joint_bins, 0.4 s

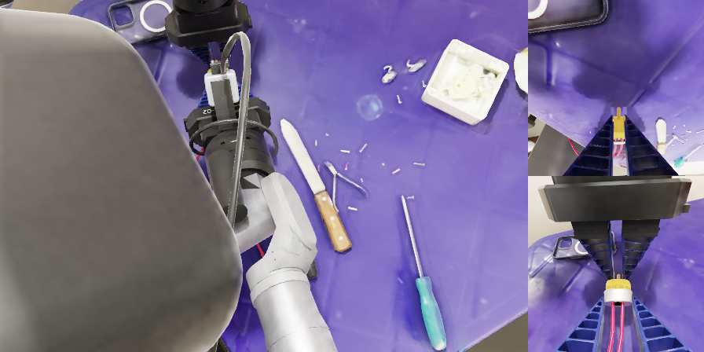R joints -39 -11 83 -70 -8 11 -62, 235 207 68, 20 82 -54, 96 -27 -4, 34. L joints -8 36 -12 -91 56 84 7, 245 242 64, -10 -30 -95, 95 -31 0, 14. Camera 154 -84 1028, 7 14 -99, 88 -47 0

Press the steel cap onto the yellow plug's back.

124 135 128 134 127 130 128 0 125 128 130 134 132 129 133 0
